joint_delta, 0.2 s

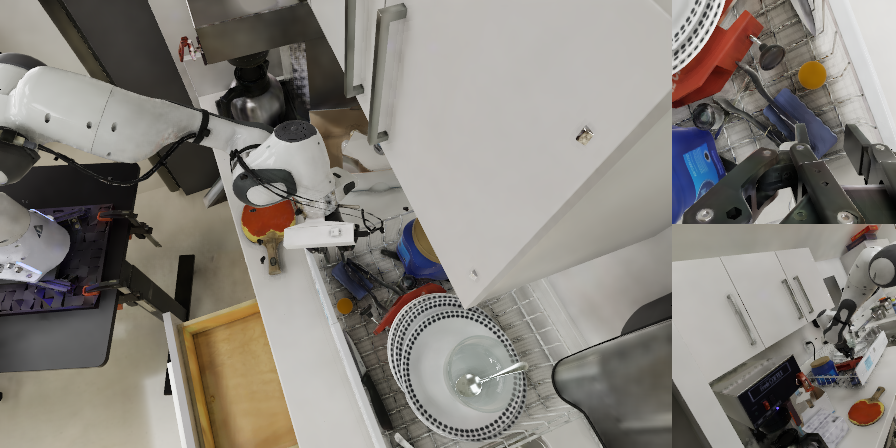R joints -4 40 -4 -83 -21 134 -77, 762 -140 174, 18 -31 -94, -97 9 -21, 34. Camera 739 -510 1071, 3 45 -89, 100 -8 -1

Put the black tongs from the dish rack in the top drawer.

R485589520610441493302501
